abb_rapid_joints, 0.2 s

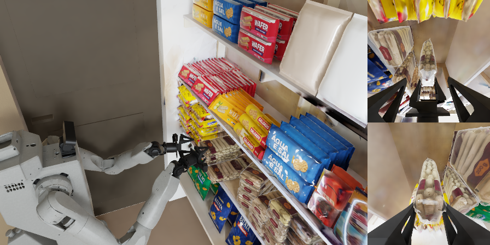R joints -39 -17 21 100 -116 11 -40, 782 -99 145, 96 27 0, -1 0 -100, 50. L joints 41 13 -33 -105 109 -24 -44, 728 -21 143, 96 -27 0, 0 0 100, 89. Torso joints -625. Camera 213 -1201 1185, 30 77 -56, 93 -37 0
T_ROB_R: MoveAbsJ [-39.3,-16.8,20.7,100.3,-115.5,10.8,-40.3], vmax, fine, tool0;
T_ROB_R: g_MoveTo 50.3;
T_ROB_L: MoveAbsJ [41.0,12.9,-33.3,-105.2,109.0,-24.3,-43.7], vmax, fine, tool0;
T_ROB_L: g_MoveTo 88.7;
Set_torso [-625.0];

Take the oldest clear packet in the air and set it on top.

T_ROB_R: MoveAbsJ [-39.5,-16.7,21.0,100.2,-115.4,11.4,-40.3], vmax, fine, tool0;
T_ROB_R: g_MoveTo 44.6;
T_ROB_L: MoveAbsJ [41.6,13.8,-33.9,-105.2,110.3,-24.7,-42.9], vmax, fine, tool0;
T_ROB_L: g_MoveTo 90.0;
